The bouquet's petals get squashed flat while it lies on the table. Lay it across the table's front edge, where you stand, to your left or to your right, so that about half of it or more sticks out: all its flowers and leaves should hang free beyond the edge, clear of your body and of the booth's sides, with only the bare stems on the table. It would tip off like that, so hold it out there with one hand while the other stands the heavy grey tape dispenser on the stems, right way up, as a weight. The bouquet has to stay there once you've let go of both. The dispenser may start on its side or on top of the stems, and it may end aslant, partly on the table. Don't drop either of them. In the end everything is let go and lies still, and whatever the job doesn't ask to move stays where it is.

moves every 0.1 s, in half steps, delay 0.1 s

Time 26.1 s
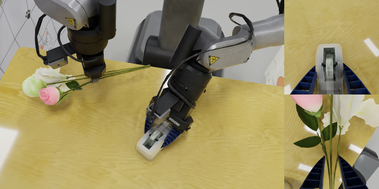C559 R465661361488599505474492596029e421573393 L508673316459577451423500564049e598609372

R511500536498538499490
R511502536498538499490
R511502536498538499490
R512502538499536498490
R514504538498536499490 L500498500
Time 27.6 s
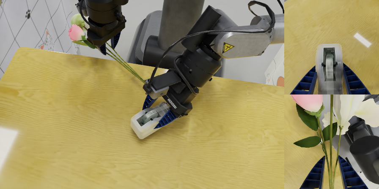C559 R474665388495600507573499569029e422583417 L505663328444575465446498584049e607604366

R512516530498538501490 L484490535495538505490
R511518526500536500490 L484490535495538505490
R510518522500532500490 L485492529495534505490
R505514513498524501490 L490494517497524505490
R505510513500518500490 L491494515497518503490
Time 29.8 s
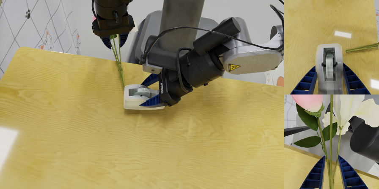C559 R478672397497600506597501524029e427587430 L499661344428570497495499600049e611591352

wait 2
R500502500 L493500512
R500504500 L488500526
R500508500 L476504552
R501512502 L471506563
R501512502 L472506561
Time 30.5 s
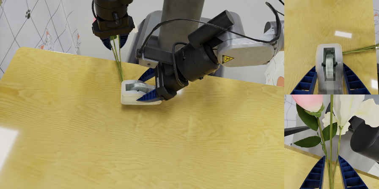C559 R478673397497600506597501524029e427588430 L496662350428570496495501600049e610595355

R501512502 L475512554
R501512502 L476518550
R501510502 L478520549
R501508502 L487516536
R501508502 L491518527
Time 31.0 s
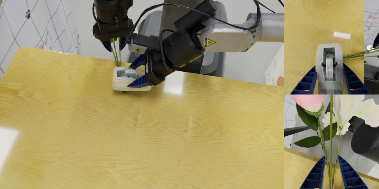C559 R478676397497600506597501524029e427588431 L490664362428569496495500600049e605603363

R501510502 L493520520
R501508502 L492518518
R501508502 L494514516
R501506502 L495512514
R501506502 L501514512
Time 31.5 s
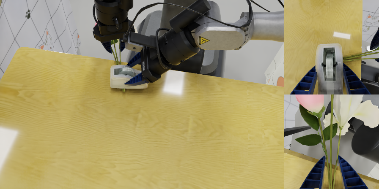C559 R478677397497600506597501524029e428589431 L487667365428569496495501600049e602605367

R501508502 L503516512
R499508502 L503520512
R499508502 L505520511
R499508502 L507520513
R499508502 L507520513
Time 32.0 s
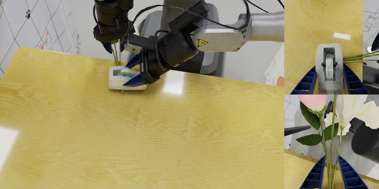C559 R478678397497600506597501524029e428589431 L486669365427568495494501600049e602606367

R499506502 L507520513
R499506502 L509516512
R499506502 L510514514
R499506502 L510514514
R499506502 L508514514
R497506503 L508514514
R497506503 L509514512
R499506502 L509514512
R499506502 L510514514
R497506503 L510514514
R497506503 L510514514
R499506502 L508514514
R499506502 L508514514
R499504502 L507512511
R499500502 L506510507501500498490
R498498501 L503508505
R498496501 L502506501500500500490
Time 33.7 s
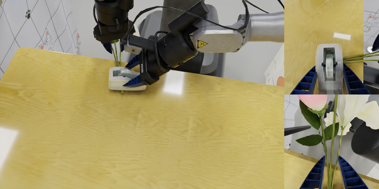C559 R478678397497600506597501524029e428589431 L486669365427568495494501600049e601606367

L503506503
L503506503
L503506503
L503506503
L503506503
L505506503
L503504503
L503504503
L503504503
L502504501
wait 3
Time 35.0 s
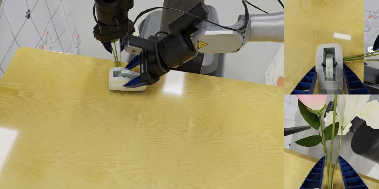C559 R478677397497600506597501524029e428589431 L486670365427568495494501600049e602606368

hold
L501500502500500500523
L501500502500500500523
L500500500500500500521
L498496492
L497494495
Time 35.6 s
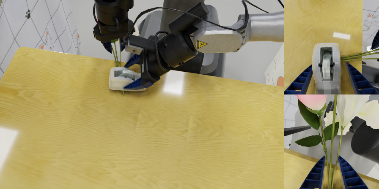C559 R478677397497600506597501524029e428589431 L487671366427568496495500600071e602606368

L497496497
L499498496
L499498498
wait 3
R500502500501500502521
R500502500501500502521
R500500500500500500518
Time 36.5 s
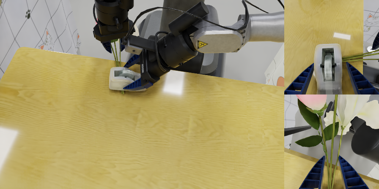C559 R478677397497600506597502524038e428589430 L487670365427568495494501600071e602606368

hold
hold
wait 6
R501490502 L502488499
R501480502 L504476501
R498456501504500501500 L509452496
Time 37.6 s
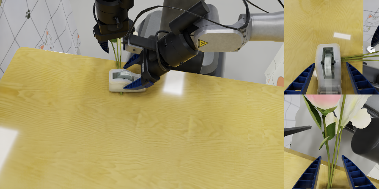C559 R478676397497600506597501524049e428589430 L487669365427568495494501600071e603605367

R496436499509500502500 L516436490
R494426491509500504500 L529434468
R492426492512500505500 L539442453
R497452490509500504500 L536462449
R500476485 L525476462
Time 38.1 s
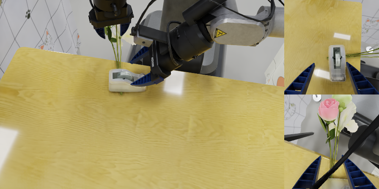C559 R476661399494598517597502524049e426588424 L494655358427568495494500600071e610599360

R498488494502500499500e488488468 L518486475
R499492496e483482467 L515490480
R495494495501498502500 L510492483
R498494499 L509494487
L506494490
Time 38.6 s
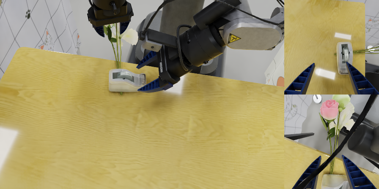C559 R476658398494598519597502524049e425587418 L498652352427568495494501600071e614594356

Re493490479 L506494492
Re490488476 L504494493
L504496493
L504496493
L504496493
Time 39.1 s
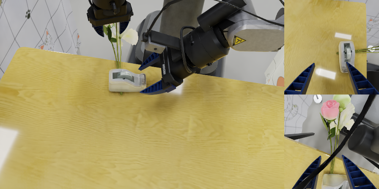C559 R476657397493598519597502524049e424585416 L500651350427568495494501600071e615592355

L503496497
Re496494485 L500498500
Re496494486
hold
hold
